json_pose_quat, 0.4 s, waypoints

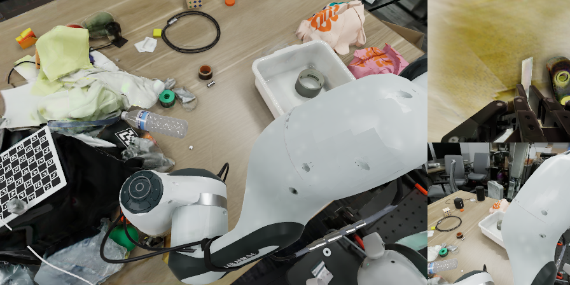R 424 520 14, 0 0 -100, -32 95 0, 9. Camera 245 499 794, 38 -25 -89, -55 -84 0
{"arm": {"position": [0.424, 0.520, 0.014], "rotation": [0.001, 0.162, -0.987, 0.001], "gripper": 0.009}}

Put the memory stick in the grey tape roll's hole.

{"arm": {"position": [0.437, 0.411, 0.104], "rotation": [0.003, 0.236, -0.972, -0.002], "gripper": 0.000}}
